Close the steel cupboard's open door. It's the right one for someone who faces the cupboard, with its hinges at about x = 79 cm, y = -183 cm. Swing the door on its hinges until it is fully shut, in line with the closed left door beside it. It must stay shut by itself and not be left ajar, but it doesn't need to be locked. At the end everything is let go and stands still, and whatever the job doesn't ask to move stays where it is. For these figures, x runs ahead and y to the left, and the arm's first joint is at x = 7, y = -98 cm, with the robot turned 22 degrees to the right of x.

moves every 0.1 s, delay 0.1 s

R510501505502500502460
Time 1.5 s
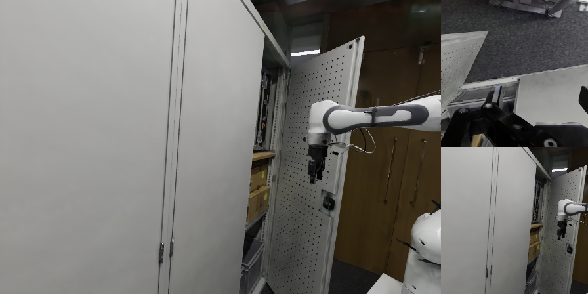C505 R607549448508600504432509427088e690489364

R520501510504500505460
R533502517506499508460
R543501520509498510460
R544501518509498509460
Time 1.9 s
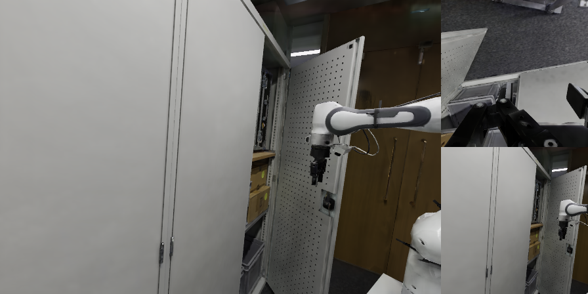C505 R611549451504600506431507428061e692490362

R545501517510498510460
R545502517511497510460
R547503519511497510463
R536503513509497508473
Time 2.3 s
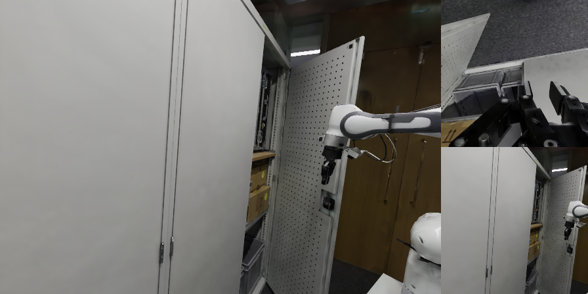C505 R623550458494599513432506427022e700496355

R535503513508497508483
R536502516509496508492
R542503520510496509500
R533502515508497507500
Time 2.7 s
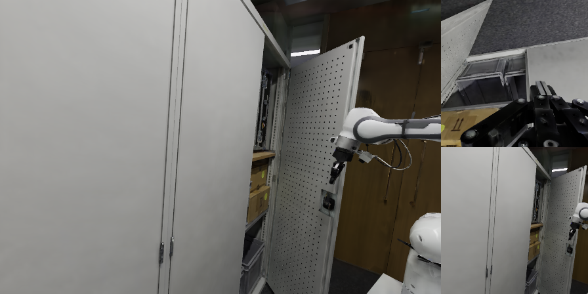C505 R633550463486597520433505426000e706501349

R534502515508497507500
R535502517508496508500
R540502521509495509500
R531502515507496507500
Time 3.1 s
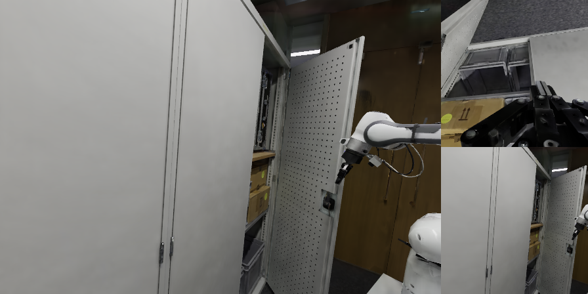C505 R643551468477594525434504425000e710506345

R532502516508496507500
R533501518508495507500
R539502522509495508500
R530501516507496506500
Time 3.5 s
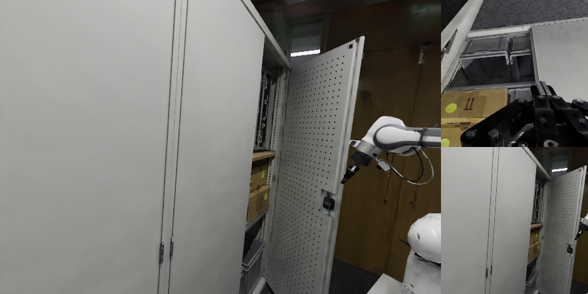C505 R653551474469591529436503423000e713510343

R531501517507495507500
R532501520507494507500
R538502524508494508500
R529500519506495506500
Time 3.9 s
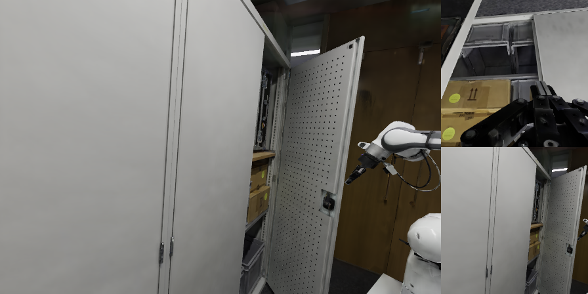C505 R662553479461586532439502420000e717512343

R529498521506495506500
R529496525507494507500
R534496530507493508500
R526496525505494506500
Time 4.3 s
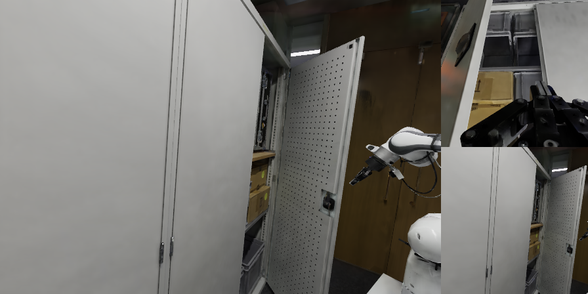C505 R672554485453581535442502418000e720514344

R526497528505493506500
R527498532505493506500
R532499538506492506500
R525499531504494505500
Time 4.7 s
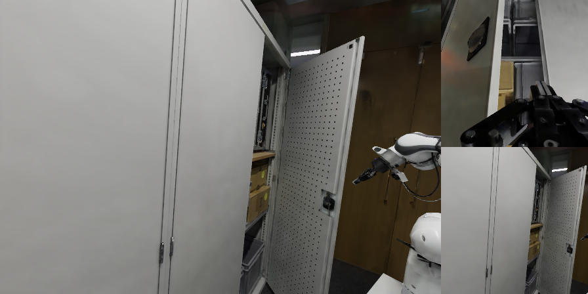C505 R680554491444575535447501415000e726516349

R522498536504493505500
R520498540504493505500
R523499545504492506500
R514499551503491507500
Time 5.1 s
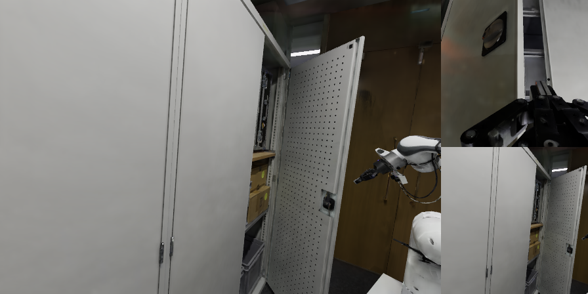C505 R687555500438570535452501412000e733517358

R505498553503490508500
R497497551503490507500
R496497539502492505500
R493496530501493503500
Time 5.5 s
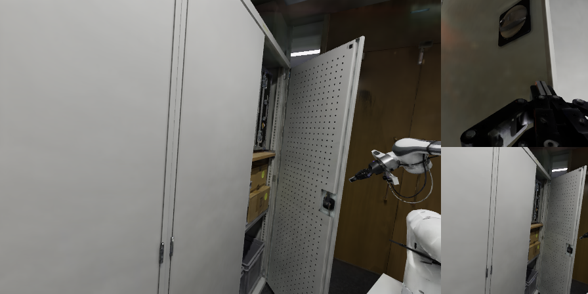C505 R688555514430563532459501409000e739519373

R491496523501493502500
R490496518501494502500
R490497516500494502500
R492498514500495502500
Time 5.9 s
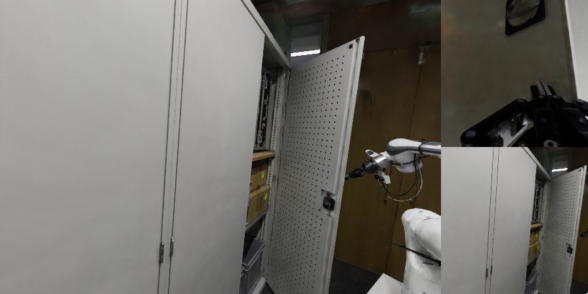C505 R684555521426561529464501407000e742520382

R494498512500495501500
R495498510500496501500
R496498509500496501500
R496498509500496501500
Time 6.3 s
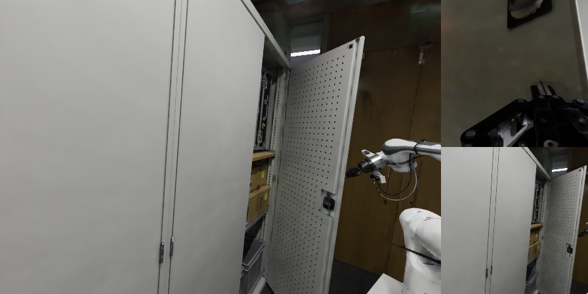C505 R681555523424559527466500406000e742520387

R496498509500496501500
R498498507500497501500
R499498505
R501498503
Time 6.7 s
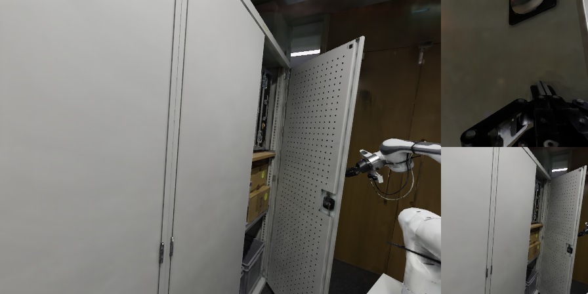C505 R679555525423559526468500405000e742520389

R502498503
R502498503
R502498503
R502499502
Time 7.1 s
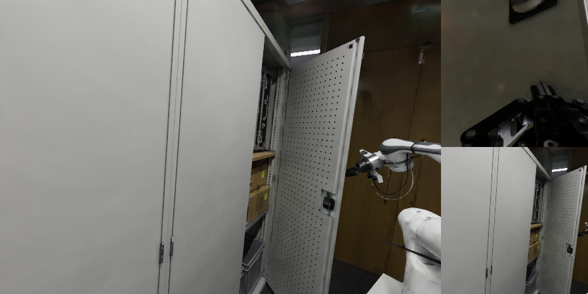C505 R679555525423558526468500405000e742520389

R501500502
hold
hold
hold
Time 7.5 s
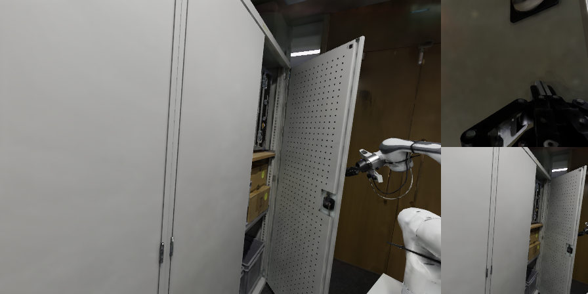C505 R679554526422558525470500405000e742520391

hold
hold
hold
hold
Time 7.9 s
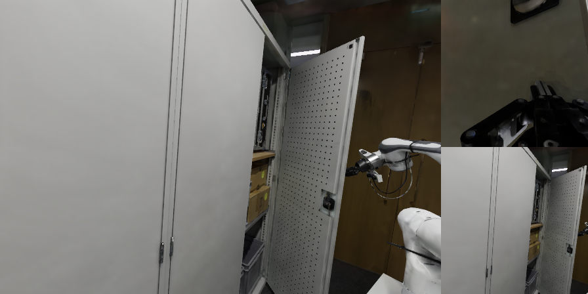C505 R679555526423559525470500405000e741519391

R496500498
R492499496
R487499495
R483500494
R479499493
R477499493500501499500
R472499493
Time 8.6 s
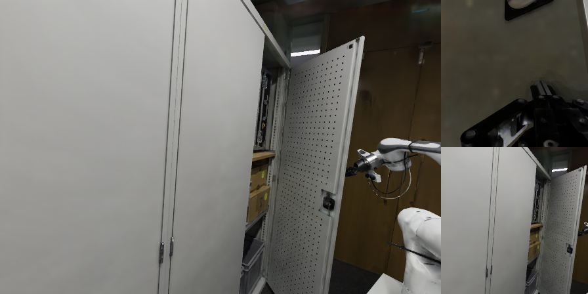C505 R676555525422559523471500404000e741519391

R465499491
R456499489500502499500
R450500487
R447500487499503498500
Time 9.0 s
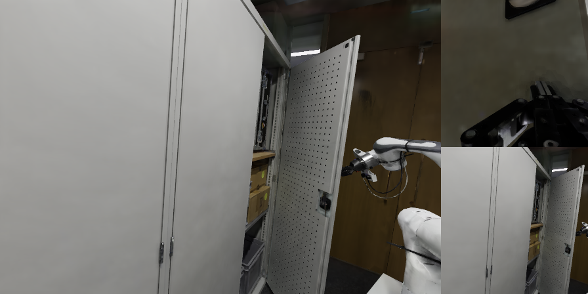C505 R668555523423560522473501404000e740517391

R445500488499503498500
R456500490499503499500
R456500492499503499500
R456500494499503499500
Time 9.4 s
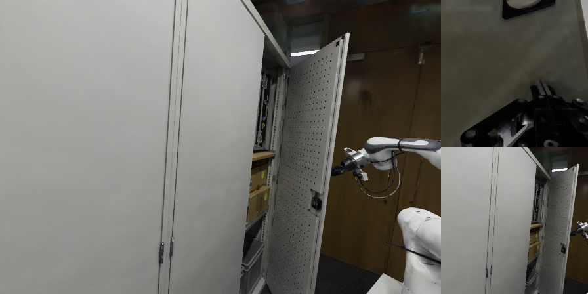C505 R654555520424561521473500404000e737514392

R463499496500504500500
R459498497500504499500
R456498498500504499500
R462498498500503500500
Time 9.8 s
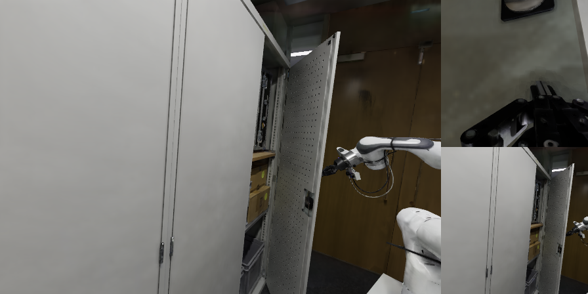C505 R644555519425563521473500404000e735511394

R459498499500503499500
R454498500500503499500
R460498500500503500500
R456498501500503500500
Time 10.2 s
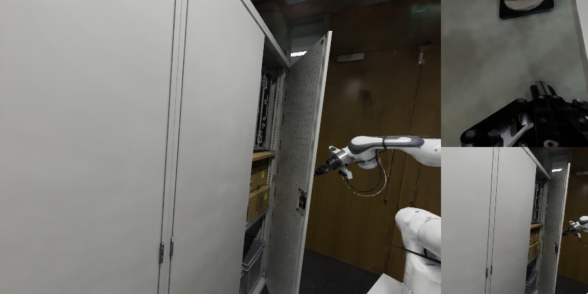C505 R632555518426564521474500404000e731508398

R454498502500503500500
R461497502500503500500
R458497503499503500500
R456497505499503499500
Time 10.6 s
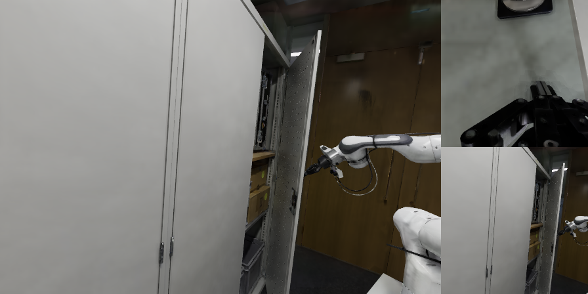C505 R621555518427565520474501403000e727505403

R463496507500503500500
R460496510500503500500
R457496512500504500500
R464496512500504500500
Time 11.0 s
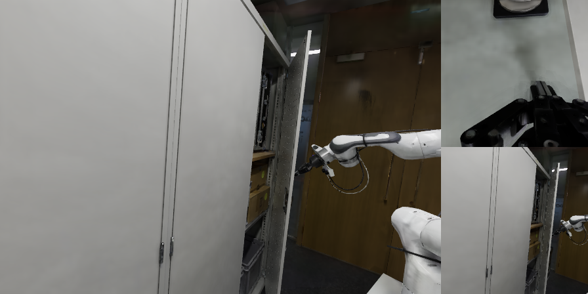C505 R608556519428566520474500403000e720501409

R461496514500504499500
R458496515499503499500
R465496514499503500500
R462497516500503500500
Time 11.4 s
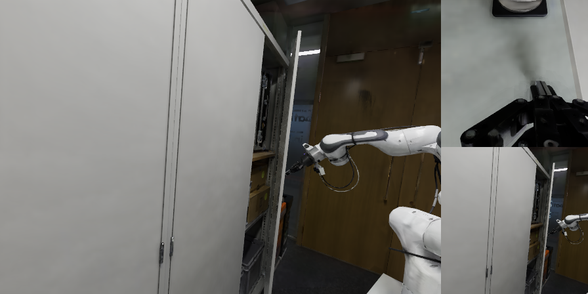C505 R597555521429567519474500403000e712499415

R459497518500504500500
R466497516500504500500
R463497518499504500500
R461497519499504499500
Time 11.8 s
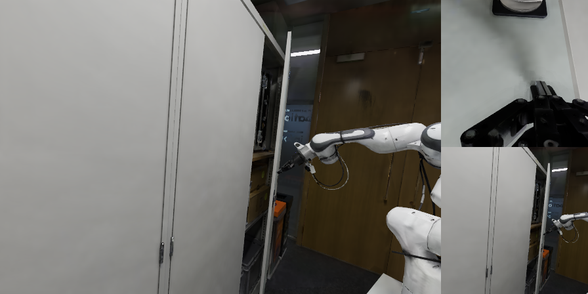C505 R586555525429568519475501403000e703497421

R468497518499504500500
R465497519499503500500
R462498521499503500500
R471499517499503500500
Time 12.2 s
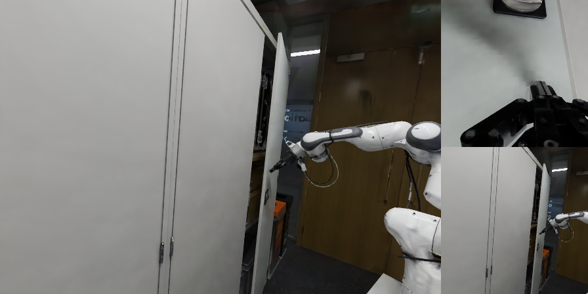C505 R577555528430569519475501403000e695497425

R471500517498503500500
R474501516498503499500
R479503515498503499500
R481505513498502499500
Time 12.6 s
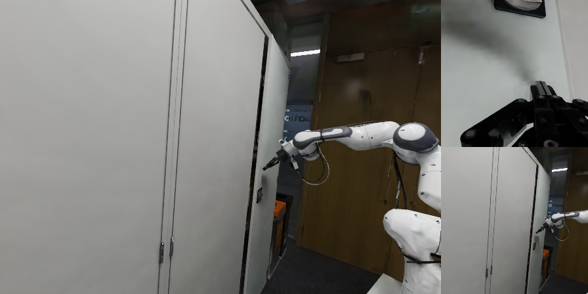C505 R567553534430569520474502403000e686498431

R484507511497502499500
R487508510497502499500
R491509507496502499500
R491510506496501499500
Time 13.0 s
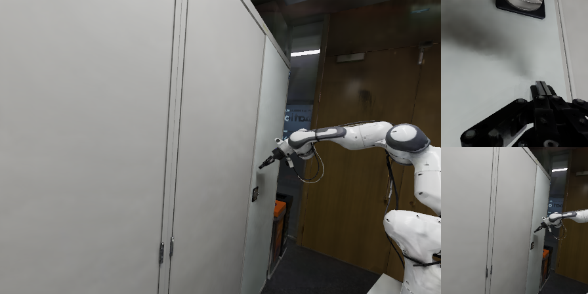C505 R562552536431570521473503404000e682499433

R492511506496501500500
R491512507496501500500
R492513505496501500500
R491513505496501501500
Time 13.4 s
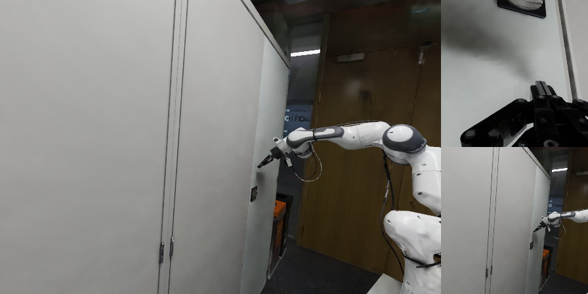C505 R560551538432570522473504404000e680499435

R490513506496501501500
R491513506496501501500
R493513504496501501500
R493513504496501501500
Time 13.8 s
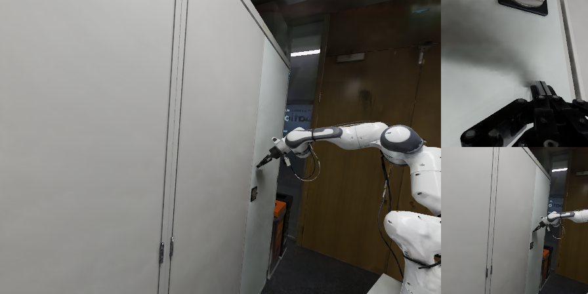C505 R559551539433571521473503404000e679500436

R493513504497501502500
R493513504497501502500
R493513504497502502500
R493513504497502502500
R493513504497502502500
R493513504497501502500
R505510496497501502540
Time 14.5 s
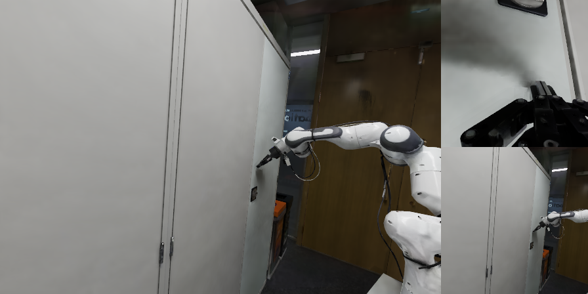C505 R559551539433571521473503404000e679500436

R517508489497501502540
R529505482497502502540
R535505477497501501540
R535506475498501501540
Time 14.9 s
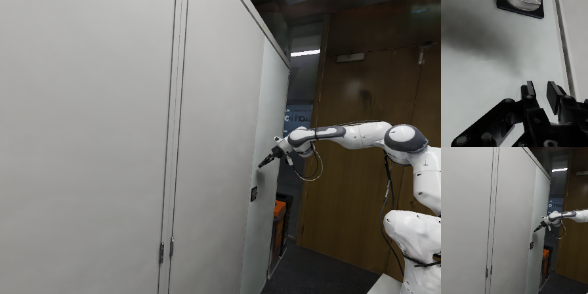C505 R563550537432570520473502404026e682499434

R531508476498501500540
R525510477498501499540
R520510480499501499540
R517509483499501499530
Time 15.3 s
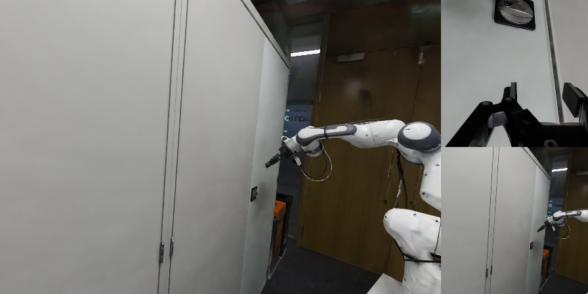C505 R572548532431570520473501404061e690497428

R514508485499501500522
R513508488499501500513
R511507489
R511506489
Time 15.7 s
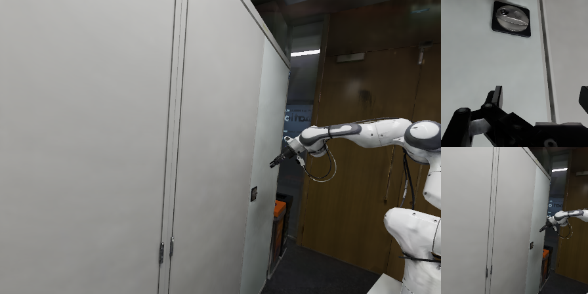C505 R575548529432571520472501404088e692495424

R510505489
R509505490
R506506492
R504506493
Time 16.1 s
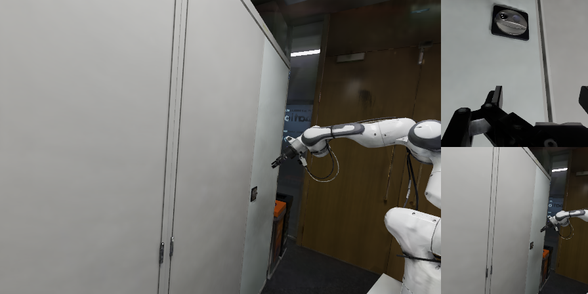C505 R578548528432571521472501404088e694495423

R503506494
R502505494
R502505495
R502504496
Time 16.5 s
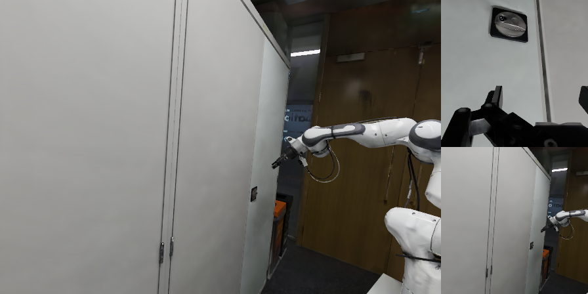C505 R578549527433571520472501404088e694495422

R501502498
hold
R498498500
R498498500
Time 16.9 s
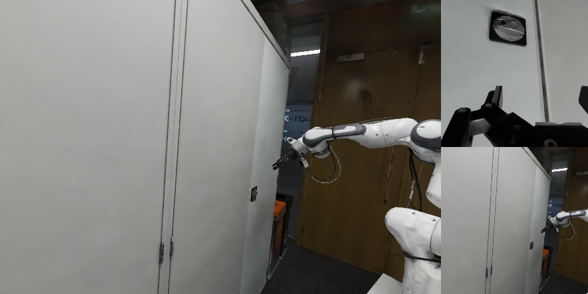C505 R579550526433571520472501404088e695495421

R498498500
hold
hold
hold
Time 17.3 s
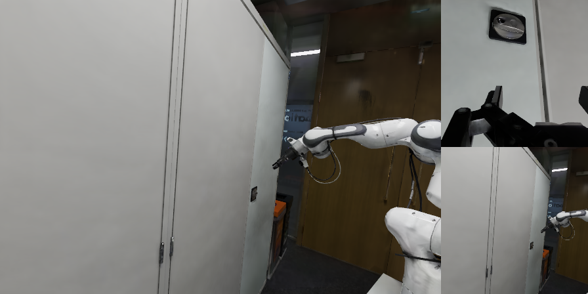C505 R579550526432571520472501404088e696495422

hold
hold
hold
hold
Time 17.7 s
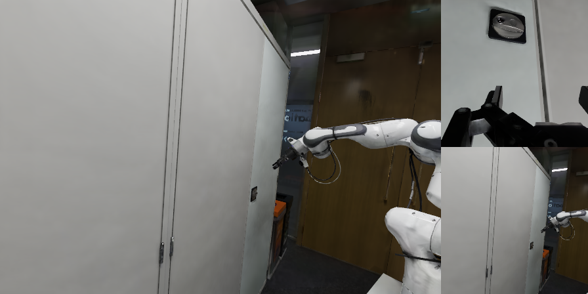C505 R579550526432570520472500404088e696495422

hold
hold
hold
hold
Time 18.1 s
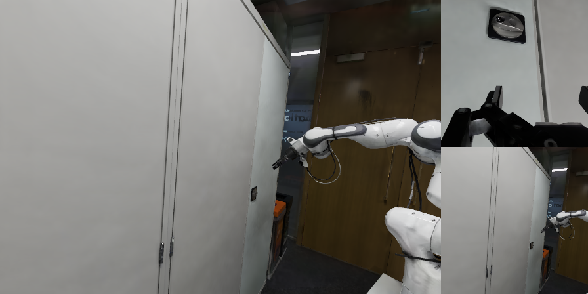C505 R578550526432570520472500404088e696495422

hold
hold
hold
hold
